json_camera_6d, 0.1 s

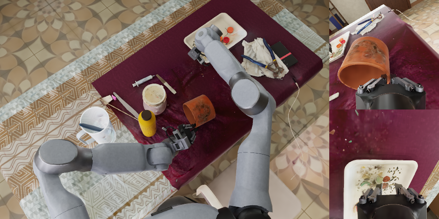R 189 -333 1338, 6 -23 97, -76 -65 -10, 33. L 145 68 1188, 57 -34 75, 44 89 7, 8. Camera 1158, 0 -37 -93
{"right": {"position": [0.189, -0.333, 1.338], "rotation": [-0.652, 0.728, 0.212, -0.755, -0.647, -0.103], "gripper": 0.033}, "left": {"position": [0.145, 0.068, 1.188], "rotation": [0.692, -0.287, -0.662, 0.442, 0.894, 0.074], "gripper": 0.008}}

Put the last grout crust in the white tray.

{"right": {"position": [0.189, -0.332, 1.314], "rotation": [-0.652, 0.728, 0.213, -0.756, -0.647, -0.103], "gripper": 0.028}, "left": {"position": [0.145, 0.068, 1.188], "rotation": [0.692, -0.287, -0.663, 0.441, 0.894, 0.074], "gripper": 0.000}}
